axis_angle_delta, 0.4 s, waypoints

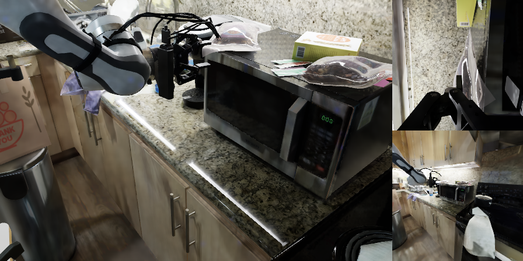R 732 269 308, 100 3 -2, -2 -1 -100, 57. Camera 308 -470 605, 39 75 -54, 88 -47 0

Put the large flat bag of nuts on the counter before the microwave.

position: 3.1 -1.1 0.9; rotation: 0.54 -0.83 -0.16 1.1
